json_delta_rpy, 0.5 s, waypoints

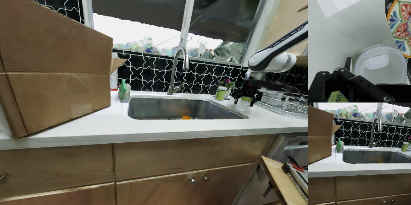R 432 285 38, -1 -1 -100, -31 95 -1, 88. Camera -431 472 212, 81 49 -33, 55 -83 10

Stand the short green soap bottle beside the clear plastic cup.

{"arm": {"position": {"x": 35.4, "y": 22.8, "z": 94.2}, "rotation": {"roll": 0.4, "pitch": -0.5, "yaw": -12.1}}}
